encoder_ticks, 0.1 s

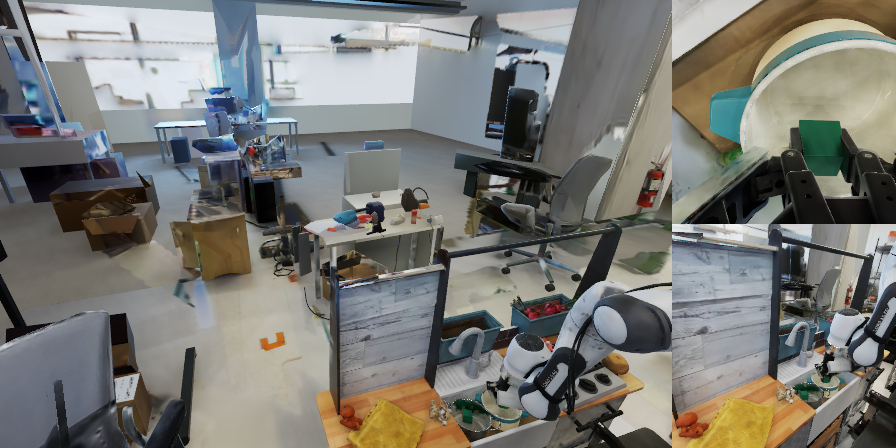R joints -8 72 -4 -95 -33 176 53, 610 -90 -43, 16 -11 -98, 48 88 -2, 30. Camera 4 646 972, 89 -21 -41, -23 -97 0
1962,2868,2002,971,1674,4053,2650,30

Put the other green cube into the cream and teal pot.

1951,2897,2010,1007,1679,4061,2646,0
